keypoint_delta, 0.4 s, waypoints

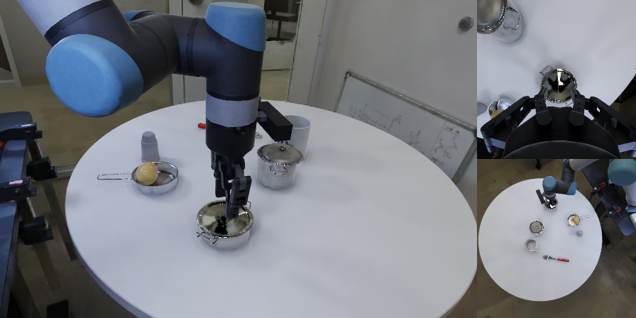R 1 348 440, -1 100 1, 33 1 -94, 51. Camera 428, 3 52 86, 100 -6 0

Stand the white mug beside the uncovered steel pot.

R533413549503500496500500505
